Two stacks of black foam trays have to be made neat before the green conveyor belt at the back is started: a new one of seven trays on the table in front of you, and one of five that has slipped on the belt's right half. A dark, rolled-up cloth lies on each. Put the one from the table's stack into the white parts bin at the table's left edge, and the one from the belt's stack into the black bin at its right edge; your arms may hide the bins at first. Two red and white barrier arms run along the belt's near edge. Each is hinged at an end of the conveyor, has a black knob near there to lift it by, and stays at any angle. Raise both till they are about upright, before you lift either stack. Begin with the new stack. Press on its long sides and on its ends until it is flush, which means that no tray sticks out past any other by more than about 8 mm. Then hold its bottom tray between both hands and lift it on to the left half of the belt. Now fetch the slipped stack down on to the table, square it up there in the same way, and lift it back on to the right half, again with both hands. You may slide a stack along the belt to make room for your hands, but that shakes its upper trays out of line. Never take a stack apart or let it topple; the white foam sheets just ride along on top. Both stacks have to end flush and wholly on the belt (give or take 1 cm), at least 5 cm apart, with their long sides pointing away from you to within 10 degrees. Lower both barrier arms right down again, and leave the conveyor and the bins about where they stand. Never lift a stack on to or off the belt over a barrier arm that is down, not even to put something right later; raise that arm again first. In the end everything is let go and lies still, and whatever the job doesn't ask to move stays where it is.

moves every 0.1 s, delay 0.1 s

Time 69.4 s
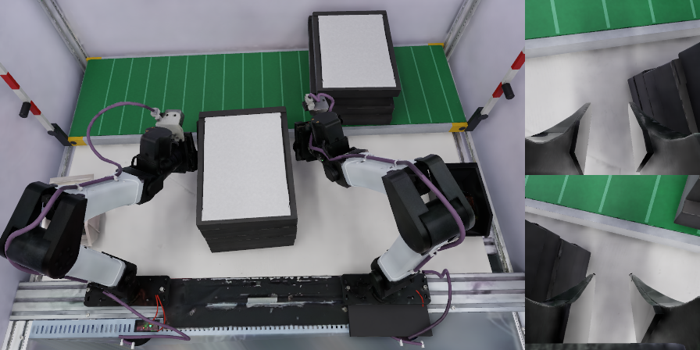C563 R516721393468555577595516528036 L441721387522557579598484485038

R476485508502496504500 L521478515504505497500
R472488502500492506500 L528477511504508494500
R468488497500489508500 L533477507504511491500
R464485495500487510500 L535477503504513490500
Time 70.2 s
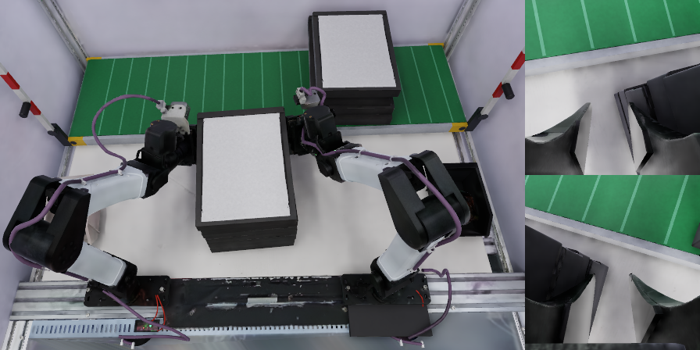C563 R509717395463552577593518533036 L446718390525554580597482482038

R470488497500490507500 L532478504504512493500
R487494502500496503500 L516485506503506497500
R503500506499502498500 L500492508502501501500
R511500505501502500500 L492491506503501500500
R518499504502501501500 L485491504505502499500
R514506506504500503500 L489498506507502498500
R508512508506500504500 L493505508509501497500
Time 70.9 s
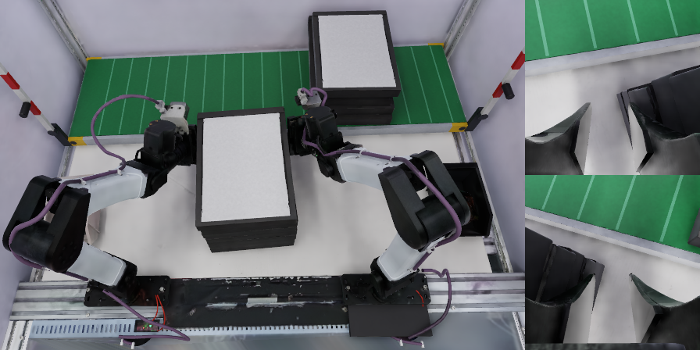C563 R512719395465553577594517531036 L444719390524555580597483482038

R499515507505498504500 L501510508508503497500
R495521505503497503500 L503516507505503498500
R496522502500498502500 L502516504502503499500
R497518501500498502500 L501512503501502499500
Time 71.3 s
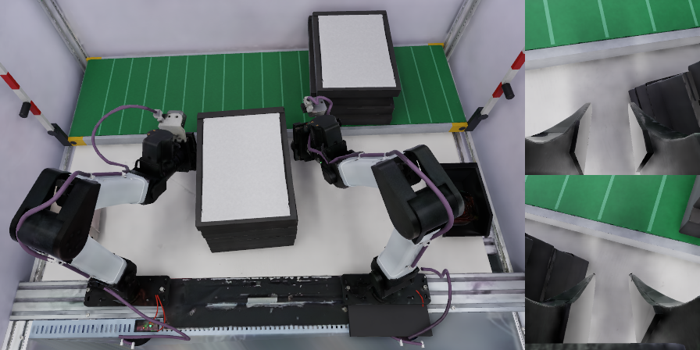C563 R515726395466552578594516530036 L442726390524553581597483483038

R491511503500498502500 L506506506
R485507504499499502500 L512504507501502499500
R480502504499497503500 L517500507501503498500
R477496506500497504500 L520495508501504497500
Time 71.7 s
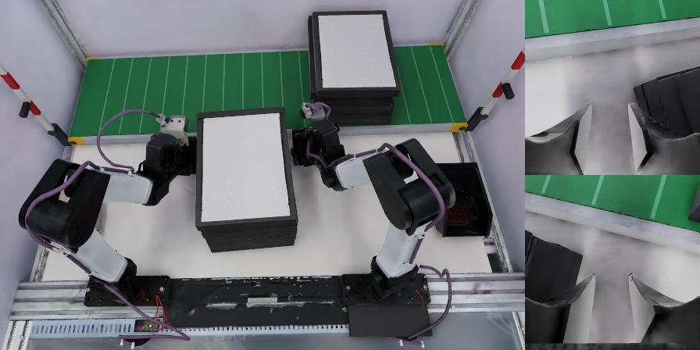C563 R514732394466555577594516530036 L443731389523555580597484483038

R464483504502491510500 L534479509505510492500
R453476499503485514500 L545468510508515487500
R446473494503482516500 L552463509509518484500
R440470491504479518500 L560459507510521482500
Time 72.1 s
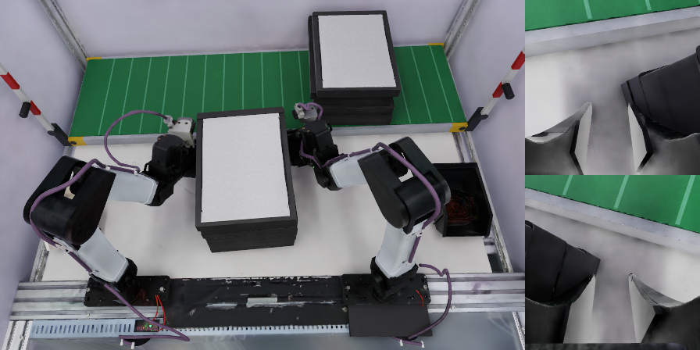C563 R510731394463554576593517533036 L446732388526556579596483480038

R442472492504480516500 L557460507510520483500
R446473493504481515500 L553462508510519485500
R449475494504482513500 L550464508509518487500
R452477495504484512500 L547466509509516488500
R479489502502493505500 L521479511506507496500
R506500508501503497500 L495492512503498504500
R514496506501503499500 L487488509503498502500
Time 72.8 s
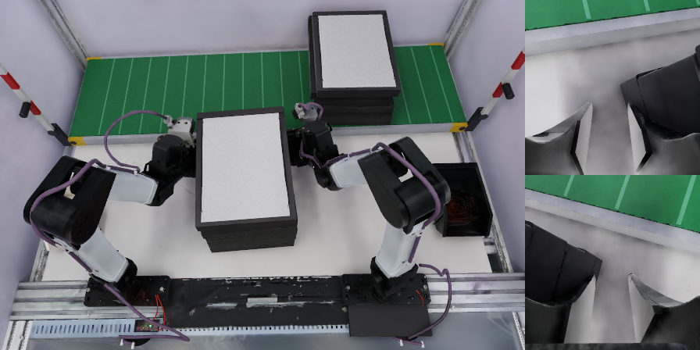C563 R509731394463553576593518533036 L447732388527556579596482480037

R521493503 L480484505503499501500
R517492501 L485484504
R512492500 L489485503503501499500
R502490501501498502500 L498491500501503499500
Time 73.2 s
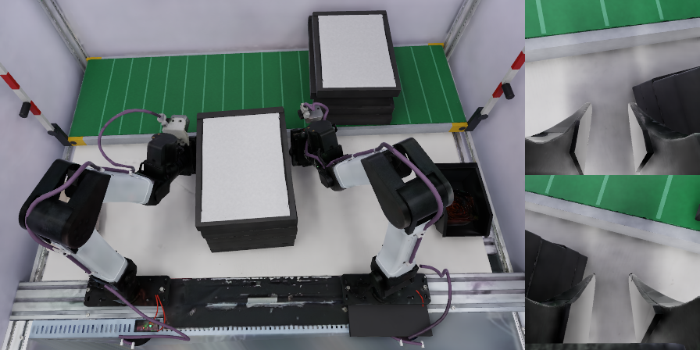C563 R514731394466554577594516529036 L443729390523554581597483483038

R498493500500497502500 L500497498500504500500
R498494499500497502500 L500496499500503499500
R498494499500497503500 L500496499500503499500
R498493500500498502500 L500496500
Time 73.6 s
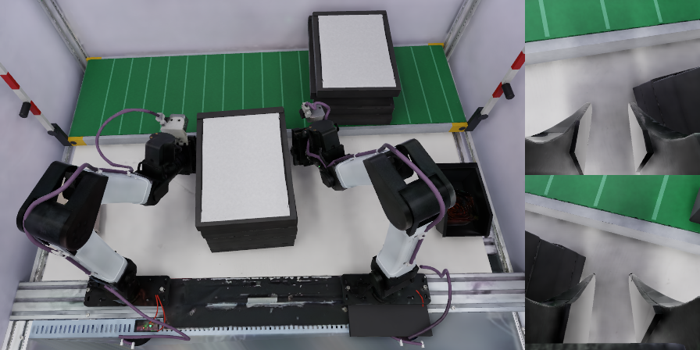C563 R514730394466554577594516530036 L442729390524554581597483482038

R499495501 L500496500
R499497500 L501497500
hold
hold
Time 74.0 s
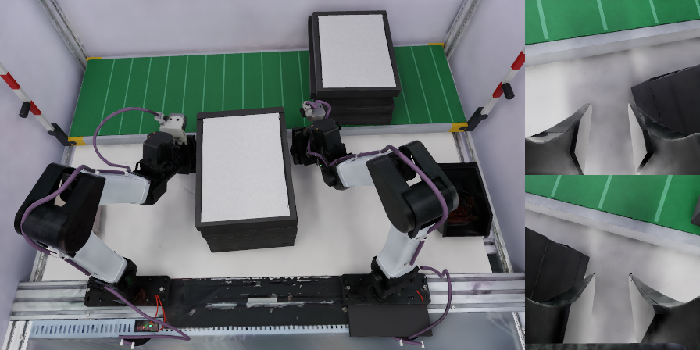C563 R514729394464554576593518532036 L442728390526554580596482480038

R500498502
R500498503
R500498503
R500498503
R499498503
R499498502
R499498502
R499498502
R499498502
hold
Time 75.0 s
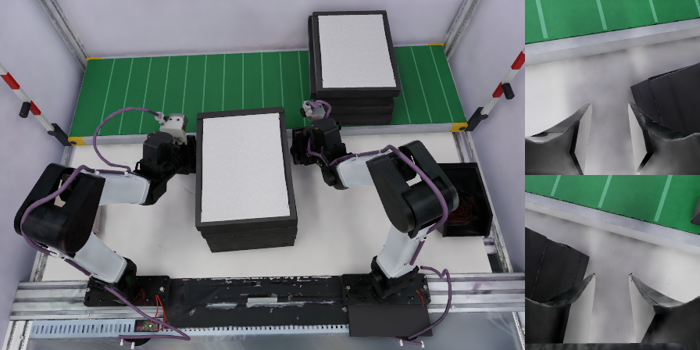C563 R514729394464554576593518532036 L443728389526554580596482480038

hold
R506503468493502499500 L496504468492497502500
R512505437486504497500 L492508434483494503500
R517503411482505496500 L491504409480494504500
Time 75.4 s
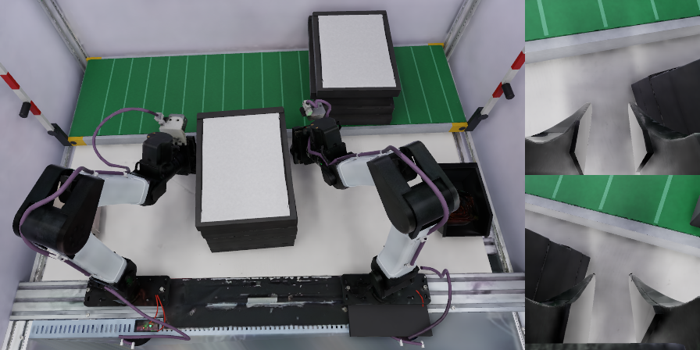C563 R515728392464554576593518531036 L442728386525556579597483481038

R517503400480505495500 L493502401479494504500
R520507401479506494500 L489505403480492505500
R525515401478508492500 L484511403479490506500
R524514405480508493500 L486509408481491506500
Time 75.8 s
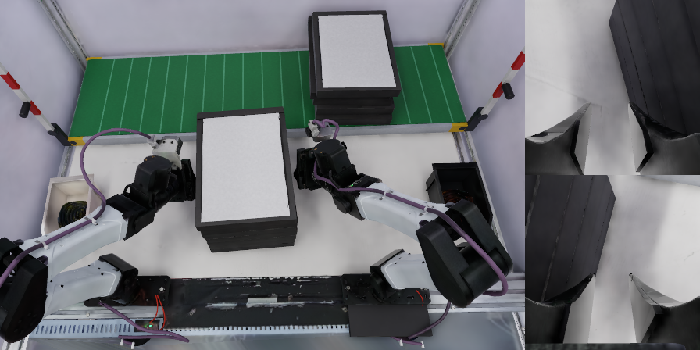C563 R515719367463560571593522530036 L444720361526561575596479483038

R522510410483507493500 L489503415485493505500
R511509438488506495500 L499502443490495504500
R503511465492505495500 L507496472495496502500
R500516485493506494500 L509494494498494502500
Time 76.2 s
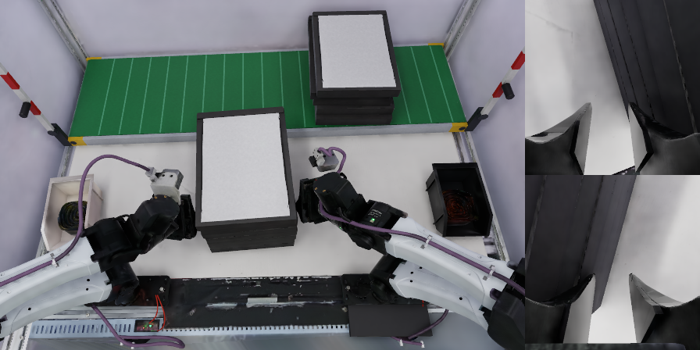C563 R514713344458563566591527532036 L447718337531567567595476481038

R497514492495506493500 L511493500500494502500
R493506494497504496500 L513493499500497501500
R491500495499502499500 L514491499501499499500
R482493496499498506500 L520484502501500493500
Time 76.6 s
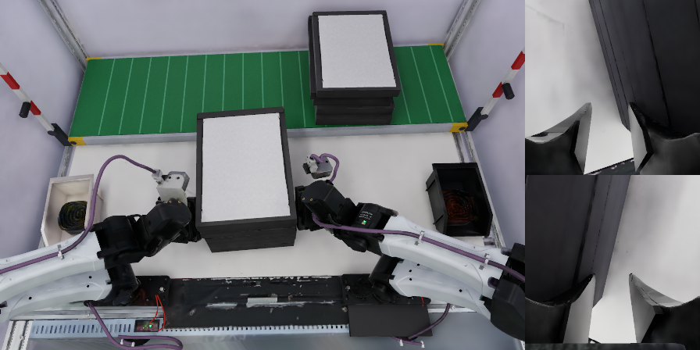C563 R514717341465568564593522528036 L450717336528569567596477484038

R472486496500495512500 L529477503502502487500
R466480496500493516500 L536471503503504482500
R460474496501491519500 L543465504503505479500
R463476496501492518500 L539468504503505481500
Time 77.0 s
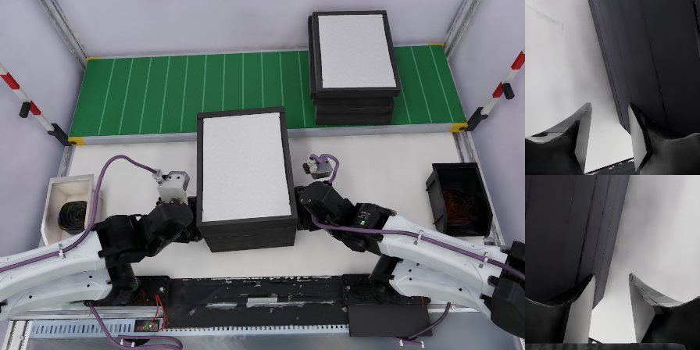C563 R513716341465568565594522527036 L451717336528569567596476485038

R465478497501492516500 L537471503503504483500
R468481496501493515500 L533473503503504485500
R471483496500493513500 L529476503502503487500
R487494496500495505500 L512488501501503497500
R503505495499497497500 L494499499500502506500
R509503505501498499500 L488499507502501504500
R514503515503499501500 L482499515504500501500
R511511518510502504500 L487505517511497497500
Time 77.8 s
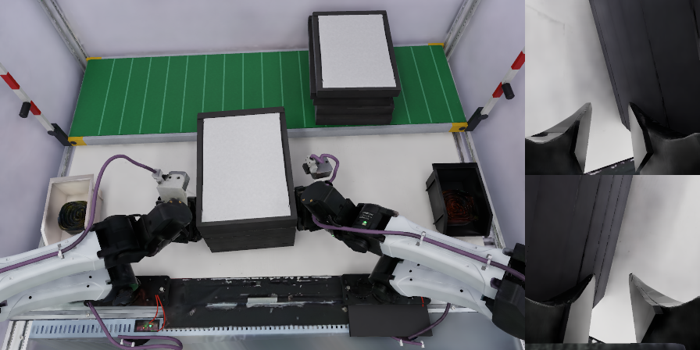C563 R514715341464567565593523528036 L449716337528569567596477484038

R504521515516503505500 L495516514517495496500
R498532502516501503500 L504527503516499499500
R498530500515501501500 L505527501515499501500
R503528499510501498500 L499523501510498503500
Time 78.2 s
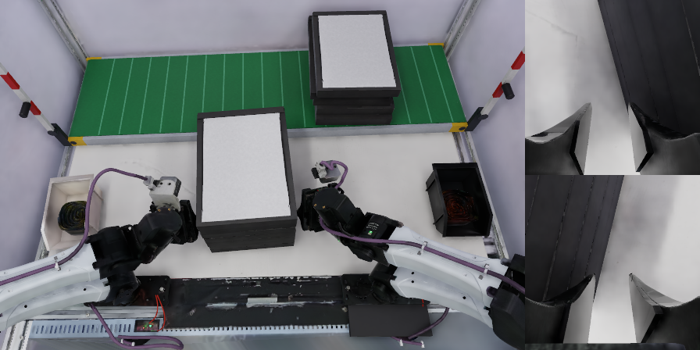C563 R516722343461558571592524530036 L447722338529559575595476482038

R509530496506501495500 L494524498507499505500
R510524497503502494500 L494516500504498504500
R509518498502502495500 L495510500503498503500
R507509501502502497500 L498503502502497501500
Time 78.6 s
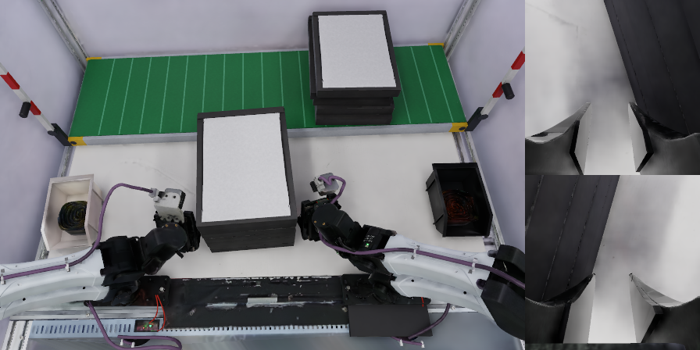C563 R516728342461555574592521533036 L446728337528556578596481479038

R507508501501502497500 L498502502502498501500
R508510500501502496500 L498503501
R508511499500502496500 L498503501
R508510499500502496500 L497504501
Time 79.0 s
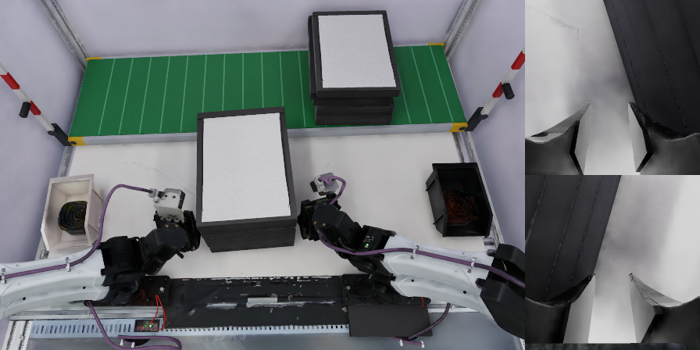C563 R516728342462554575592521532036 L446728338528555579596481480038

R505508499500501497500 L497504500
R502503499 L498502500
hold
hold
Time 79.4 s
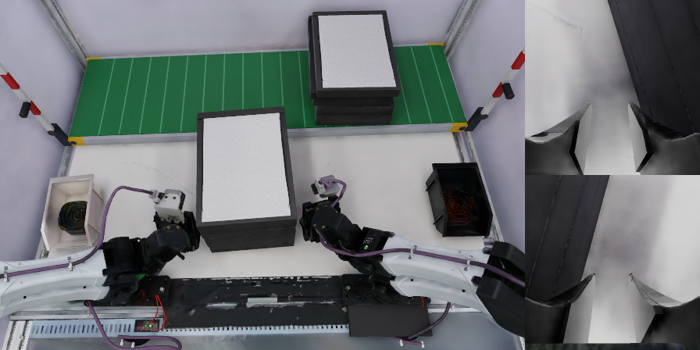C563 R518730342464555575593518531036 L445729338526555579596482480038

hold
hold
R495500499500502501500 L507499499500499498500
R490500498501503502500 L513498499501497496500
R487499496500503502500 L517499497500498497500
